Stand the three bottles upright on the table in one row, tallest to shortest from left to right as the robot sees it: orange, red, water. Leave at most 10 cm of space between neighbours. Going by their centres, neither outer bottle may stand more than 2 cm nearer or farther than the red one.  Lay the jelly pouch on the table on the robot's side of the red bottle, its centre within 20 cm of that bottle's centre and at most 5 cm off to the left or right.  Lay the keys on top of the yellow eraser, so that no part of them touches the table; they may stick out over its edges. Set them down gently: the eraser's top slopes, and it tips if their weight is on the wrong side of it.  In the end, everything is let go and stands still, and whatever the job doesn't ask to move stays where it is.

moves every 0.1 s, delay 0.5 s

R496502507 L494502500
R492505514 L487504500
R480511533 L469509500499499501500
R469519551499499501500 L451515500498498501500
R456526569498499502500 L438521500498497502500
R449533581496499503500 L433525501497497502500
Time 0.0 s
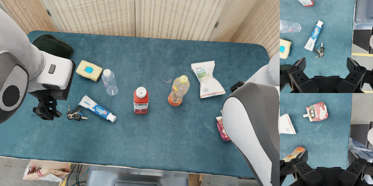C565 R570630290502600499491499400085e559546173 L446628303502600503491503400085e435547182

R446536588495499503500 L446524501497498502500
R445538591495500504500 L460521501497500501500
R452541580495500504500 L478516502
R459544567496501503500 L489511502
R473542544497501502500 L494507502
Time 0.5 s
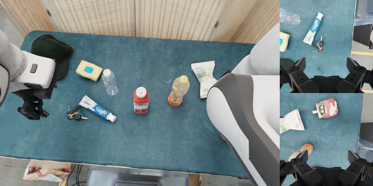C565 R562633305503600504494504400085e559542187 L431630303501600502495502400085e435546183

R484537525497501502500 L495506501
R492523511 L495505501
R496511504 L496505501
R497502502 L497505501
R497499502 L498503500
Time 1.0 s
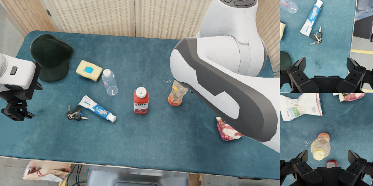C565 R548647332501600501496501400085e560539218 L422634304502600500496501400085e436545187

R497500501 L498502500
R497501500
R497501500
R497501500
R498501500
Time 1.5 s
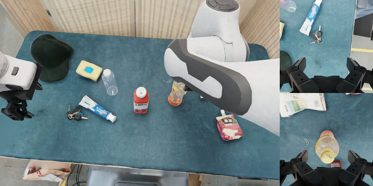C565 R547653335500600500496500400085e560540227 L421636304500600500494500400085e436544188

hold
hold
hold
hold
hold
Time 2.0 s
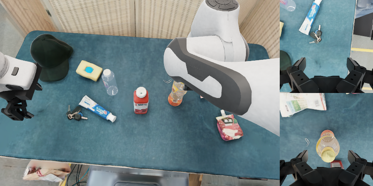C565 R546653335500600500495500400085e560540227 L420636304500600500495500400085e436544188

R500501500500500500460
R501501500500500500460
R501500500500500500460
R501500500500500500460
R501500500500500500460
R501500500500500500460
R501500500500500500472
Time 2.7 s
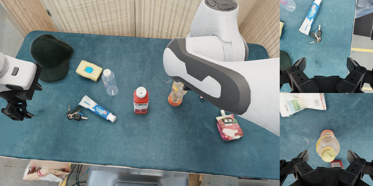C565 R546653335500600500495500400067e560541228 L420636304500600500495500400085e436544188

R501500500500500500472
R501500500500500500472
hold
R500495499
R500489499
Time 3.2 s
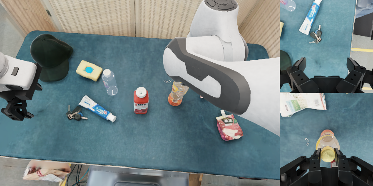C565 R546653335500600500495500400028e560541228 L420636304500600500495500400085e436544188

R500475499
R500462500
R500460499
R500463497
R500474494
R500484493
R500491493
R500494493
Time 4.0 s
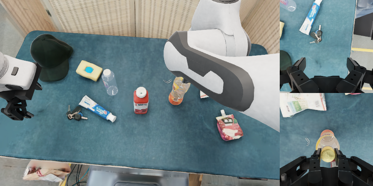C565 R546647337500600498495498400028e560540227 L420636304500600500495500400085e436544188

R500495493
R500495493
R500495494
R500495494
R500497494
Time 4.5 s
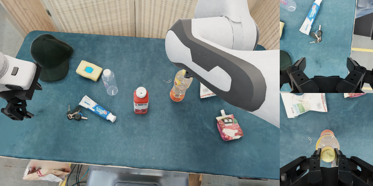C565 R546642337500600499495499400028e560540225 L420636304500600500495500400085e436544188

R500500495
R500502497
R500502499
R500502501
R499501503
R499501503
R499500503
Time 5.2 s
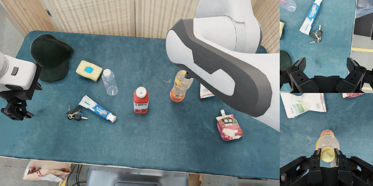C565 R546640335500600499494499400028e560539222 L420636304500600500495500400085e436544188

R500500503
R500501503
R500501503
R500501502
hold
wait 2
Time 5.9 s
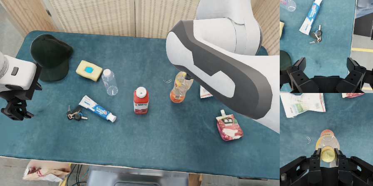C565 R546640335500600499495499400028e560539222 L420636304500600500495500400085e436544188

R499499494
R498497487
R495492466
R493485446
R490477423
R489471407
R478469402
R469471403502502498490
R451477420502503497490
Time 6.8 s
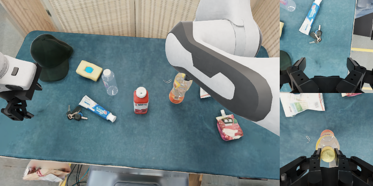C565 R545641333499600499495499400028e560539219 L421636304500600500494500400085e436544188

R437483436502503497490
R426490462501503497490
R419496482500503497490
R418504505499503497490
R416508523498503498490
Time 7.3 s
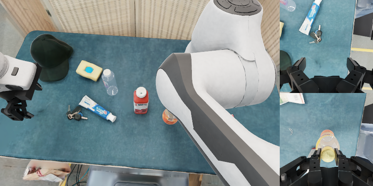C565 R534632305497600498497498400028e560539194 L421636304500600500494500400085e436544188

R420518546497503499490
R427527562496503499490
R446536577496502498490
R460540584496502497490
R475541575497502498490
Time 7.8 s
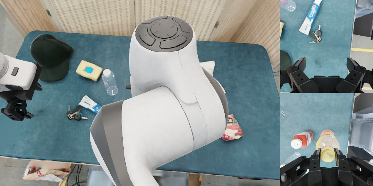C565 R503627293499600503497503400028e558541189 L421636304500600500494500400085e436544188

R482540563498503498490
R489534543500502498490
R493528528501502497490
R496519516502502497490
R498514510502502497490
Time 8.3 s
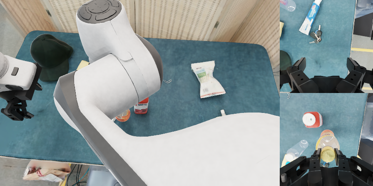C565 R485637312498600501497501400028e552539216 L421636304500600500494500400085e436544188

R499509508502502497490
R499508507502502497490
R500506507502502497490
R500504506502501497490
R500503506502501497490
